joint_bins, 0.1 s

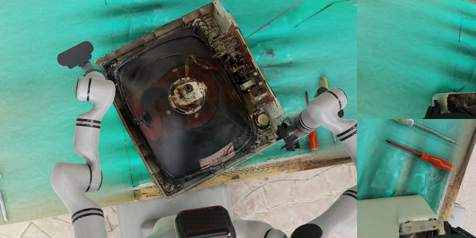R joints 28 69 -114 -84 -97 -97 273, 224 -330 113, -25 9 -96, -92 -35 20, 23. L joints -64 -107 85 36 153 71 -215, 535 193 87, 35 -1 -94, 30 -94 12, 23. Camera 253 97 1449, 7 -9 -99, -15 -99 8

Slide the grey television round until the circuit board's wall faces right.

128 127 128 128 129 128 128 72 127 128 128 127 128 128 128 71
